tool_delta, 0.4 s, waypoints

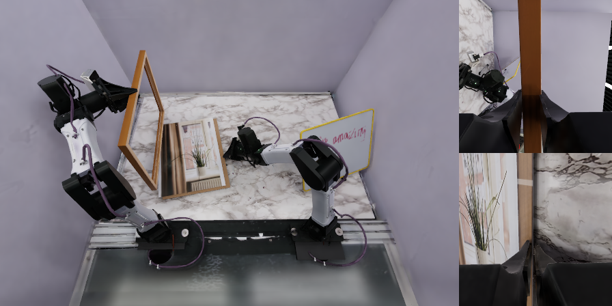R -16 832 462, -62 62 47, 75 64 14, 6. L -314 467 492, 74 6 67, 5 -100 3, 20. Camera 853, 0 87 49, 100 0 0

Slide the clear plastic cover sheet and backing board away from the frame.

R500456536497511509494 L500500500500500500480
